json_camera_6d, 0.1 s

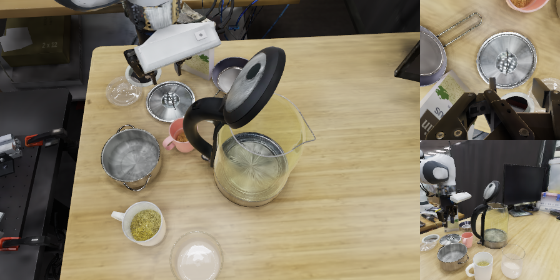R -96 -142 650, -2 42 91, -90 39 -21, 54. Camera 623, 0 -45 -89
{"arm": {"position": [-0.096, -0.142, 0.650], "rotation": [0.445, 0.816, -0.369, -0.895, 0.395, -0.206], "gripper": 0.054}}

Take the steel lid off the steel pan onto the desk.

{"done": true}
